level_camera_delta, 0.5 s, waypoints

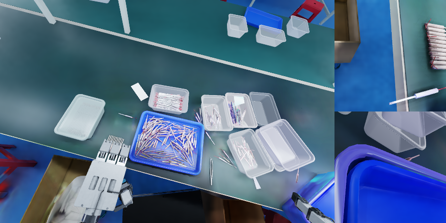R 552 487 -75, -3 82 57, -99 4 -10, 141, tips -102 -34 150, -164 -200 127, -135 -219 125, -105 -237 123. L -129 582 7, -24 97 5, -32 -13 94, 84, tips -102 51 143, -124 154 144, -94 167 143, -63 178 139. Camera 631, 9 90 42, 100 -10 0

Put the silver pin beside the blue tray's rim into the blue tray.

Rr500500500 L494513511510509501490t501504498i508487499m507489499r506489498
